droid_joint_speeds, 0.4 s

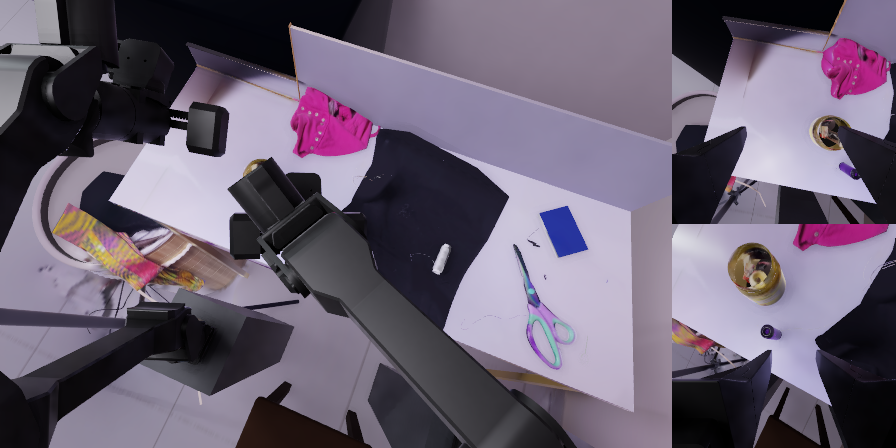R joints 62 106 83 -41 7 37, 226 137 115, 31 33 -89, 43 -89 -18, 40. L joints 19 71 68 -57 4 8, 288 336 202, 49 9 -87, 18 -98 0, 86. Camera 99 20 627, 30 11 -95, 37 -93 0

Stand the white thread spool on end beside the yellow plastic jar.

[-0.85, 0.40, 0.31, -0.83, -0.31, -0.27, 0.54, 0.00, 0.00, 0.00, 0.00, 0.00, 0.00, 0.00]
